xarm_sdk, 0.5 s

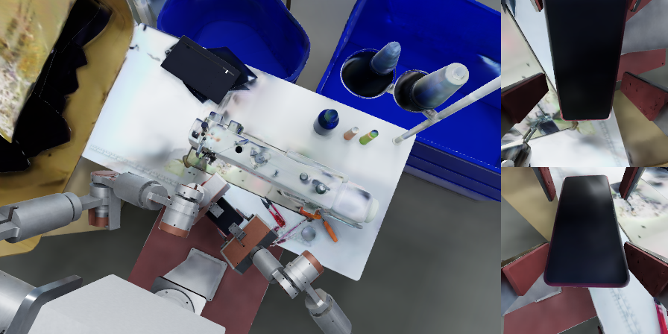R 285 -41 76, 24 66 -71, 94 -34 0, 77. L 315 35 94, -2 -7 -100, -94 34 0, 83. Camera 339 -88 1141, 12 6 -99, 42 -91 0
right.set_servo_cartesian([284.5, -41.4, 76.3, 179.6, -45.0, 70.7])
right.set_gripper_position(781)
left.set_servo_cartesian([314.5, 35.5, 93.8, -179.9, -4.2, -109.8])
left.set_gripper_position(842)

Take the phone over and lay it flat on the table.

right.set_servo_cartesian([282.5, -38.6, 79.0, 179.7, -45.2, 70.8])
right.set_gripper_position(649)
left.set_servo_cartesian([312.6, 37.1, 73.6, -180.0, -4.0, -109.8])
left.set_gripper_position(821)
